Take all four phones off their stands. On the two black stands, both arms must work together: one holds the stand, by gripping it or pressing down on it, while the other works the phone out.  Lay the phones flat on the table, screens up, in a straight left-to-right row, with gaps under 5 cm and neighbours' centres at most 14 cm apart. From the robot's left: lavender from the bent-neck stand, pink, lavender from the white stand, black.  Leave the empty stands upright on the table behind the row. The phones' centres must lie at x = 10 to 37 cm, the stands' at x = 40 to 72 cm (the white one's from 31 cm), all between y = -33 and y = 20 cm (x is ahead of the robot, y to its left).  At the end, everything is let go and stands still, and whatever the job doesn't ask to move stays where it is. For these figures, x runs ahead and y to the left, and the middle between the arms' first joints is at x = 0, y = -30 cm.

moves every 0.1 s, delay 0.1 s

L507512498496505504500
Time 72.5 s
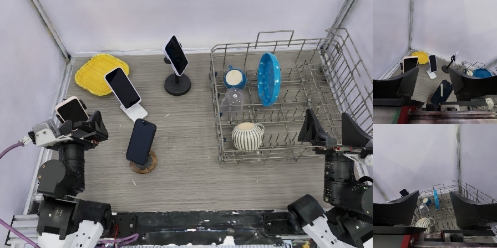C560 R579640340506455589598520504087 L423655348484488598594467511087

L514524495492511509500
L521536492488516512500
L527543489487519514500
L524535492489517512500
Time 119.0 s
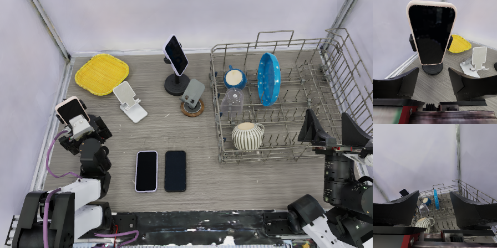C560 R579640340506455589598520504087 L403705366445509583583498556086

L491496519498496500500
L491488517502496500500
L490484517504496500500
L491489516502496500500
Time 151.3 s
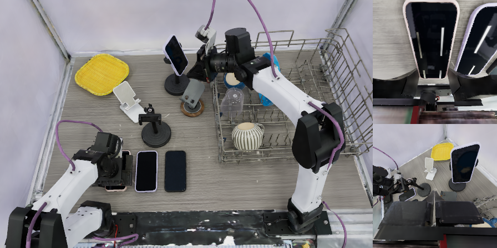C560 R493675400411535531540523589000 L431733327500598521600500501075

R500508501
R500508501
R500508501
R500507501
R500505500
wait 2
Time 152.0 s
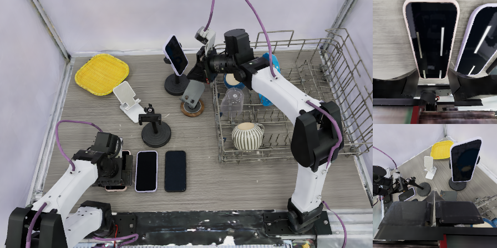C560 R493677401412536530540524588000 L431733327500598521600500501075

hold
hold
R499493510507502502540 L500500499499499501514
R497487521513503504540 L500500499499499500512
R495481533520505507540 L500490499499500500511
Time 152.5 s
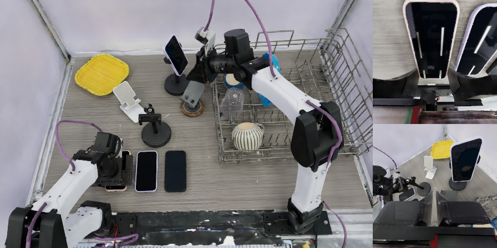C560 R493677401412535531540523589023 L431733327500598521600500501080

R494478542523507508540 L500481499
R494477548525508509540 L501469499
R495475550526509509530 L501461500
R494471550527509510509 L503458498502500500500
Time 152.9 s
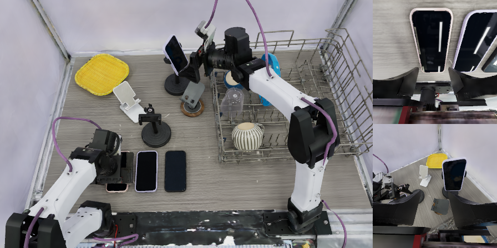C560 R491674410410524538541512590080 L431727328500597524600500501086

R493464550529510510500 L505458497505500500500
R487467545526508509500 L509463498511501499500
R483473539523507508500 L513468501516502499500
R486477527517506506500 L516473505518501498500
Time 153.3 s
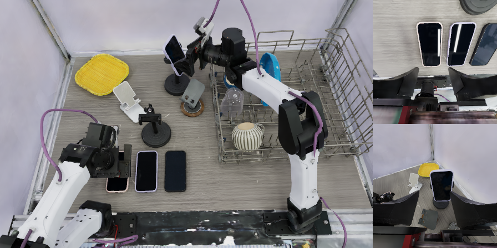C560 R487673422411510545545500589086 L433715330502594534600498499086

R492480517513505504500 L518474509520500498500
R494478508510504503500 L521471515521498498500
R494474505509503503500 L525467521523497497500
R494475504508503503500 L519471522520495497500
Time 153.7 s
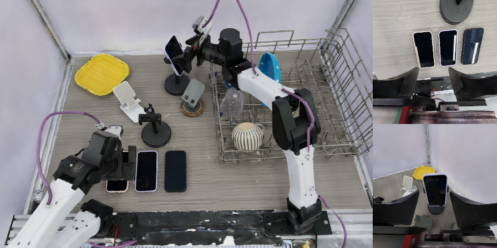C560 R486674427412506548547496588086 L440708331506586551600497493086

R494476503508503503500 L521469526521494496500
R495480502507502503500 L523467528522494496500
R496488501504501502500 L523469526520496496500
R499493501 L527466529523496495500
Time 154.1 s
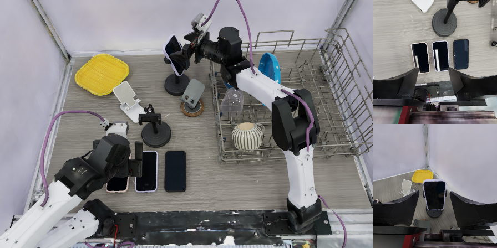C560 R485669427413501549549492587086 L446701335508576565600497491086

R501496501 L528466531524496495500
L524471526520497496500
R501502500 L525470528522497494500
R501502499 L524469530524497494500
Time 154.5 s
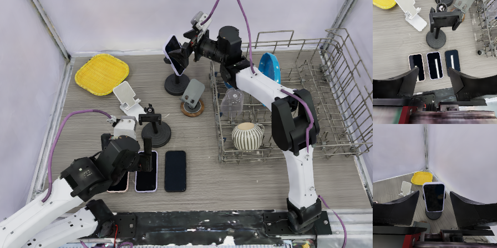C560 R484668428413499550550490586086 L453695341511563577599497489086

R501502499 L522473525521498494500
R501502499 L520478524520498496500
R501502499 L515485523518498498500
R501502499 L515487523518499499500
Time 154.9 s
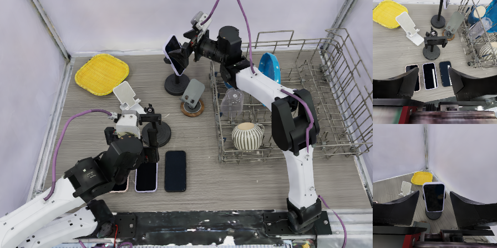C560 R484668428413499550550490586086 L459688347513547587599492489086

R501502499 L512490518514499499500
R501502499 L510492517512499499500
R501502499 L507495516510499500500
R501502499 L505499515508499501500
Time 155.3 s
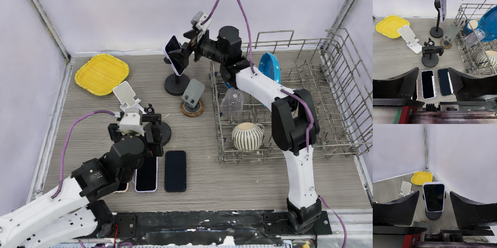C560 R484668428413499550550490586086 L461685352514537592599492489086

R501502499 L503500515507499501500
R501502500 L503500514506499501500
R501502500 L503501514506499500500
L504502513505500500500
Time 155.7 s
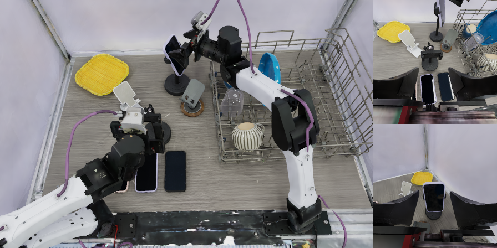C560 R484668428413499550550490586086 L462685355513532594599493489086

R501502500 L504502510504500500500
L504501506503501500500
L505501503
L504502502
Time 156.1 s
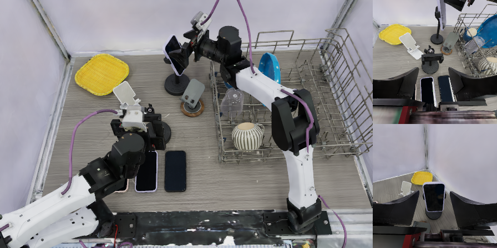C560 R484668428413499550550491586086 L462685357512529595599493490086

L503503501
L503504501
L503504501
L502503501
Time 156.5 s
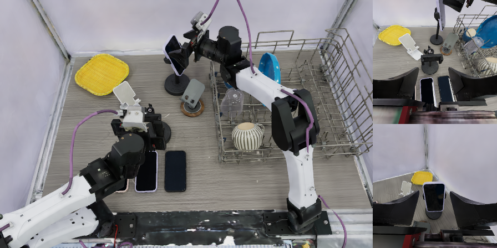C560 R484668428413499550550491586086 L463685358513528595599493489086

L502501501
hold
hold
hold
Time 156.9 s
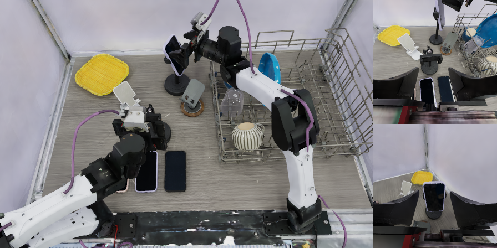C560 R485668428413500550550491586086 L463686358513528595599494488086

hold
R495503503 L499505508500498500500
R491505506 L499511516501496500500
R488507508501499500500 L499513522499494501500
R485507510 L501512523498494503500
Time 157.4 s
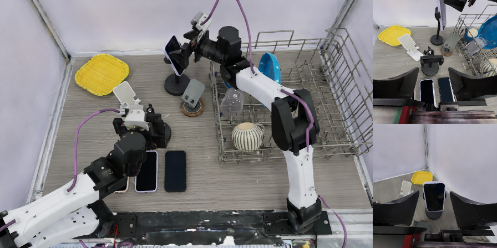C560 R484668428413500550550491586086 L463688360510528595599494491086

R486507509 L502502516499496501500
R484506507501498500500 L503493515500497499500
R483504505 L504486516502497498500
R482502506503498501500 L504482518502497497500
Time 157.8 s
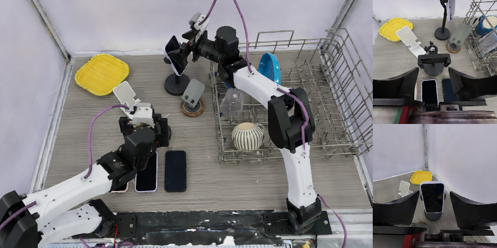C560 R483670430413500550549491586086 L462696365504535593600501496086

R484502504502498501500 L505485514502498498500
R485503504 L504487511502498499500
R486502505502498501500 L504486511502498499500
R485500505503498501500 L504486513502497499500
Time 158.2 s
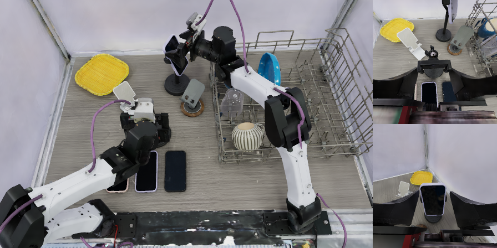C560 R481671431413500549549491587086 L462696368502537593600502498086

R484502505503498501500 L503487514501497499500
R484502505503498501500 L502487513501497499500
R487503504 L501486510502497498500
R488501503 L502486507502498498500
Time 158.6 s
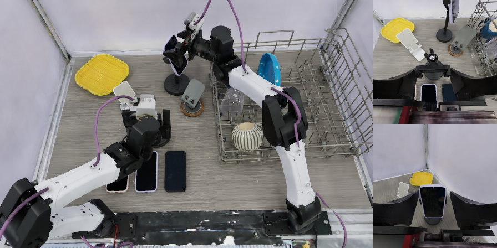C560 R479672432412499548548490587086 L462697371499538593600503499086

R490499501 L502487505502499498500
R490497501 L502487505502499498500
R490498501 L501487504502499498500
R490498501 L502487504502499498500
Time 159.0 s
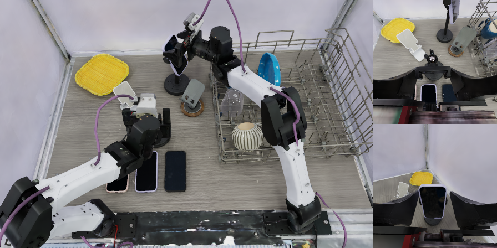C560 R478672433412499548548490587086 L462696371499538593600503500086

R491498501 L501489503
R494499500 L500494502
R498498501 L498499500
R501497501 L498501499
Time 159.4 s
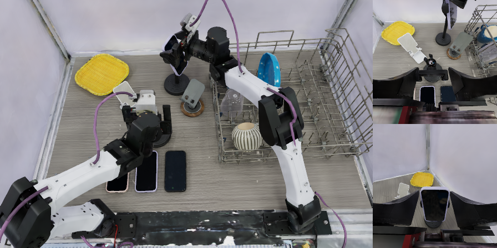C560 R476673432412498547547490588086 L463693372499536593600501500086

R502497501
R502498501
R502499501
R502500501
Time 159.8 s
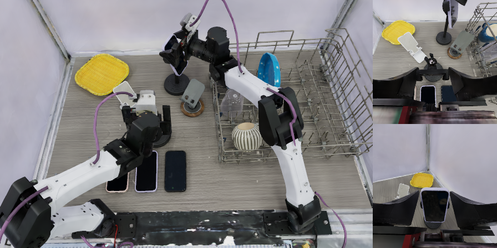C560 R476672432412497547547489588086 L463694372499537593600502500086

hold
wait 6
R501500501500500499460 L499499500501499500460
R501500501500500499460 L500499500501499500460
R500500500499500500460 L500499500501499500460
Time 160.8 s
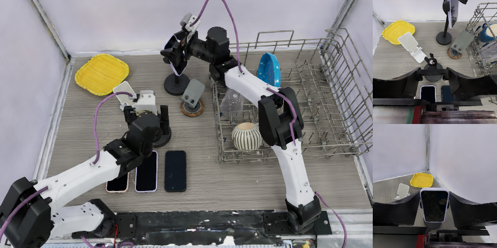C560 R476672432412497547547489588075 L463694372499537593600502500073

R500500500499500500460 L498499501501499500460
R500500500499500500460 L498499501501499500460
L498499501501499500460
hold
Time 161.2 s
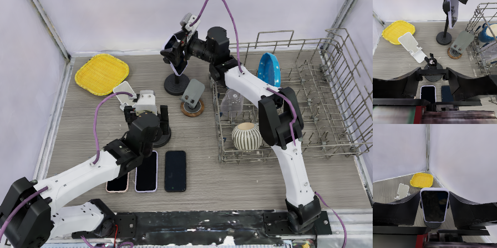C560 R476672432412497547547489588075 L463694372499537593600502500073

hold
R500493499 L499498501
R500486500 L499496501
R500478500 L499490501
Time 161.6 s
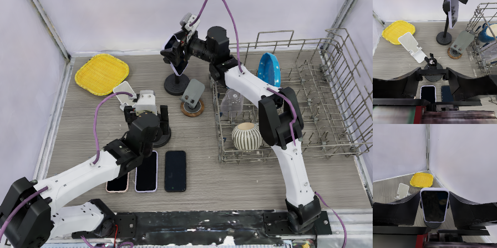C560 R476672432412498547547489588075 L463694372499537593600502501073

R500471499 L499483501
R500472498 L500476501
R500473498504500502490 L501468501
R501473499506500503490 L496462499501498498490
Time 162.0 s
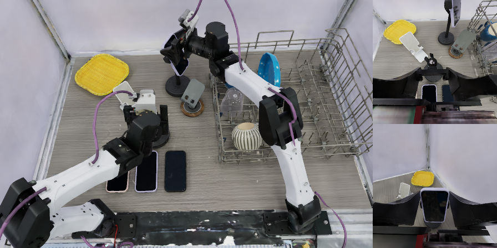C560 R476671433412503547546492588075 L462693372497539592600505501073

R501474499506500504490 L491455497502495497490
R501474499506500504490 L478456493501491497490
R500474499506500504490 L468460490501487498490
R500474499506500504490 L468470491500487498490
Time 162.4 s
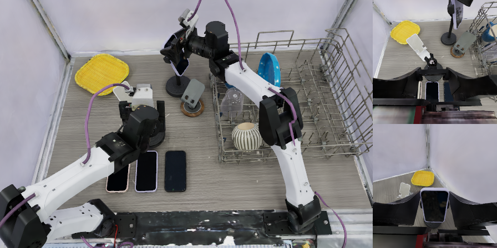C560 R476671433412503547546492588075 L459685369493541591600507504073

R501475500506500504490 L461478493499486500490
R501475500506500504490 L457483496498485501490
R501476500506500504490 L458483497499485500490
R500476499506500503490 L456483503501485500490
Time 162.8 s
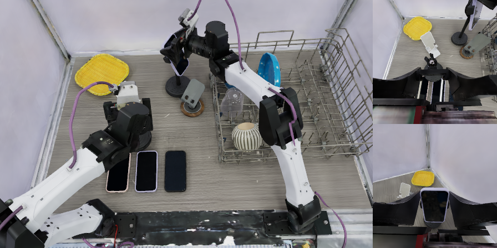C560 R476671433412503547546493588075 L447682366480545587598510517073

R500479499506500503490 L458483508502486499490
R500482499506500502490 L460484512503487498490
R501485499505500502490 L463485516503490498490
R501487499504500501490 L467486520504493498490
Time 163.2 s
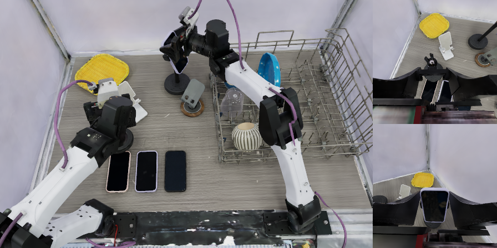C560 R475668433412501547547492588075 L431682367464547580593512535073

R501490499 L472486523504495498490
R501492498 L473486528506496498490
R501493498 L475486533507497499490
R501493498 L477484535509498498490
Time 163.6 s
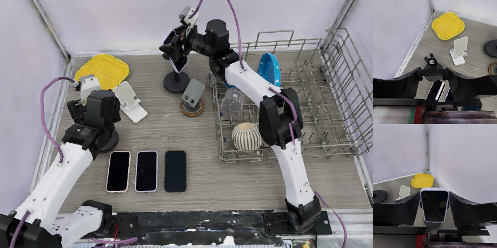C560 R475667433412499547547491588075 L418684369453549574587514547073

R501493498 L475482538511497499490
R501494499 L475481541512497499490
R501494499 L477479541513497499490
R501494499 L477479545514497499490
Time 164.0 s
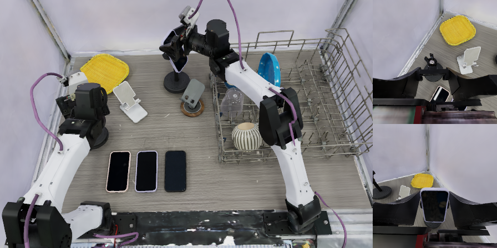C560 R475667433412499547547491588075 L407686374445548569582515555073

R500494498 L477478548515496499490
R501494499 L478477549516496499490
R501495499 L480480549516496499490
R501497500 L484482547517496499490
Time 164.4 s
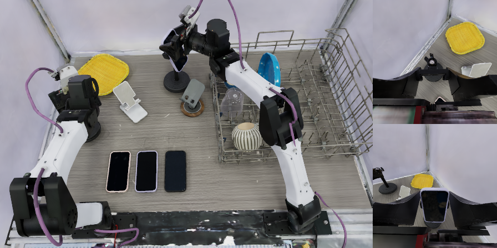C560 R476666433412499547547490588075 L398689383439547564577513563073

R500500500 L487483544517497499490
R499503500 L493479535516498499490
R499504500 L495482529515499499490
R500504500 L497487523513499498490
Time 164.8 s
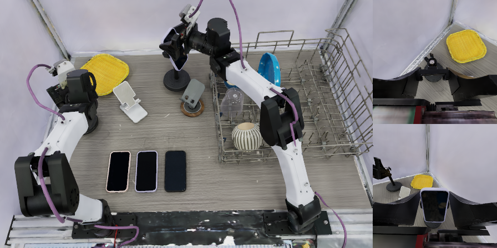C560 R476665433412498547547489588075 L393692390436544563574511567073

R500504501 L497490522512499498490
R500504501 L497492520511499498490
R500504500 L499494517510500499490
R500503500 L500496514508501499490
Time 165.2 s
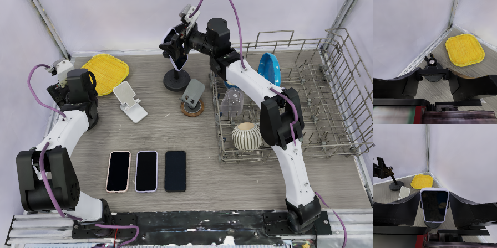C560 R476665433412498547547489588075 L392692393435541564572508569073

R500503500 L500499512507501499490
R500503500 L501502510507501499490
R500503500 L501504508506501499490
R500503500 L501504507505501499490
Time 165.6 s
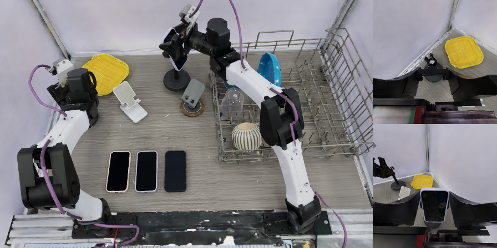C560 R476665433412498547547489588075 L391693394434539565572506569073

R500503500 L502503507504502498490
R500503500 L502503506504502498490
R500503500 L502503506503502498490
R500503500 L502503506503502498490
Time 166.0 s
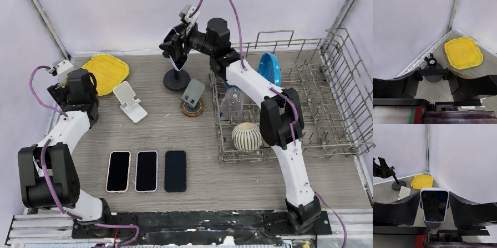C560 R476665433412498547547489588075 L391693395434538565572505569073

R500503500 L502503506503502498490
R500503500 L502503505503502498490
R499503500 L503502505502502499490
R500503500 L504502504
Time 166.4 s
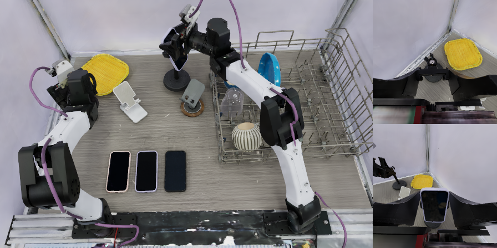C560 R476665433412498547547489588075 L391693395434537566572504570073

R500503500 L504502503
R500503501 L503501501
R500503500 L502501500
R500503500 L502501500
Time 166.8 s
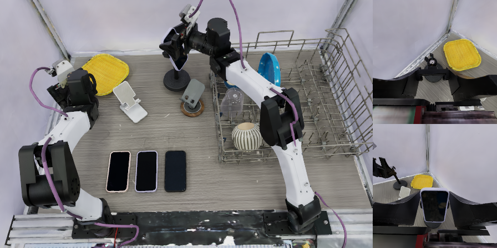C560 R476665433412498547547489588075 L391693396434536566572503570073

R500503500 L502501500
R499503500
R500503500
R492496499500504500490 L500501499499500499514
R485489499501507500490 L500501499499500499514
R475479495501512500490 L507497492501502499514
R465468489503514500490 L514494483501503500500
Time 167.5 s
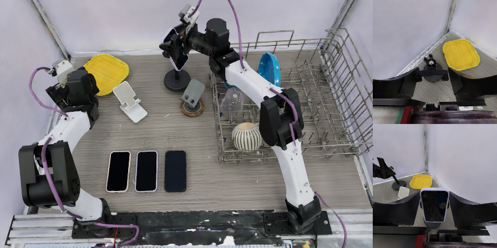C560 R475666433414500550550489586075 L391693396436536567573501569085

R468466488504512501490 L513493481501503501500
R470464483505513501490 L519489476503505501500
R476466482504516501490 L522489475503506501500
R485469486503519500490 L523494473502506501500
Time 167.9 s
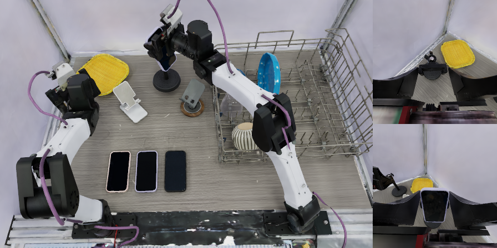C560 R464660427418499558557487581075 L395690392438533571575498566086

R488461479504521500490 L515488473499505500500
R489452471506521501490 L506486473496504499500
R493448470507520502490 L500489474493504499500
R496449465507519503490 L491490470489505497500
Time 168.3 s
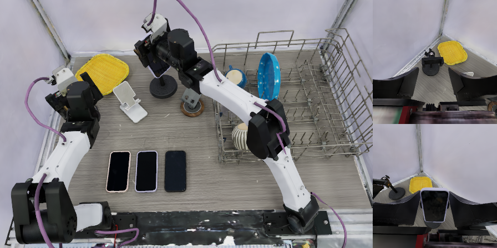C560 R457659421429504570569484571075 L400683386442529576578494562086

R500454464506519503490 L484487469487506497500
R503463465505520502490 L479483468486506496500
R506478462503521501490 L491482463484508498500
R507494459501522499490 L506486458481511499500
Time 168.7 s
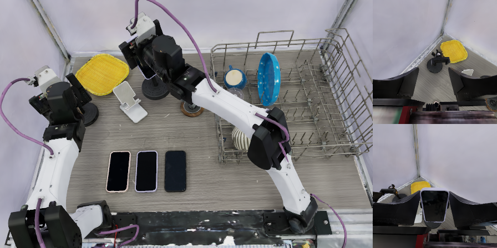C560 R455646409440498580579483559075 L394676378445534576579492561086

R506506463500520499490 L513494459479511500500
R505513465500520500490 L514499458480508498500
R505516466501521501490 L511502458481505497500
R507514470502520502490 L509505461482503497500
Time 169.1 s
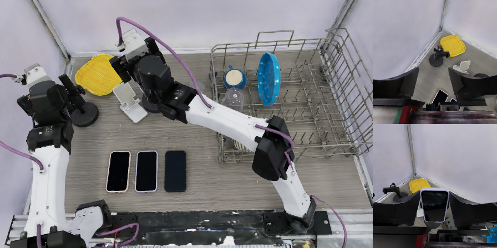C560 R454648396454500589587480546075 L396668369452542577583495555086

R505518471502520503490 L506506470486502498500
R503522473502520505490 L503507479489501500500
R503522478502518505490 L501509485491500500500
R499532483501516504490 L500507489493500501500
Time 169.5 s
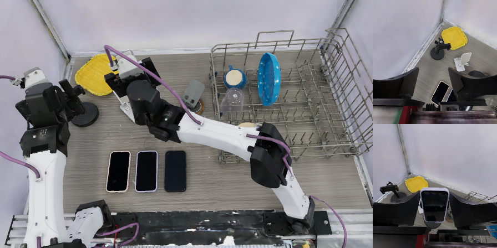C560 R455652387469497595594482530075 L399668363454549574584497554086

R495543488499513501490 L499504491494500501500
R492552492498511498490 L499503492495500501500
R488561496496507495490 L499501493496500501500
R486565497496504492490 L499500496497500501500
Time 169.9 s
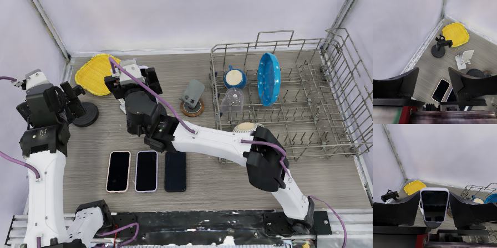C560 R458651383483491598598492516075 L399670361455552572584498554086

R486563497496502491490 L499500498
R486555497496500492490
R486550497496499492490
R485547496496498492490
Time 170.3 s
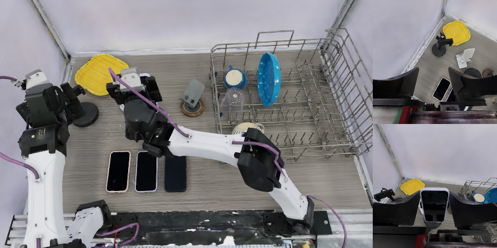C560 R458658383488492599599492512075 L399669360455553571584500554086

R485549496497498492490
R484552496496498491490
R484554497496497491490
R484552497496497490490
